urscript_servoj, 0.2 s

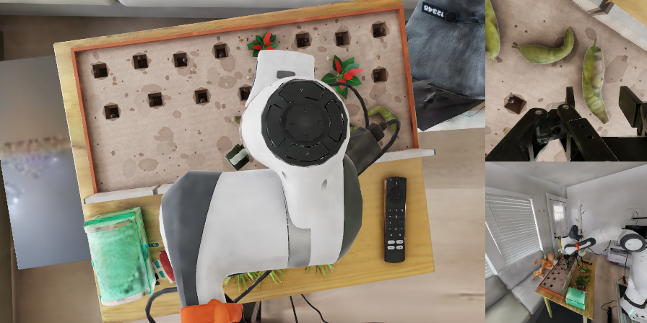R joints 0 10 3 -105 -1 115 -35, 602 39 88, -2 0 -100, -64 76 1, 48. Camera 602 102 777, -6 -5 -100, 0 -100 5
servoj([0.0079, 0.1830, 0.0600, -1.8403, -0.0226, 2.0128, -0.6116])
rq_move(117)

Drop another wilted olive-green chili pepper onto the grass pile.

servoj([0.0088, 0.1800, 0.0598, -1.9085, -0.0249, 2.1060, -0.6042])
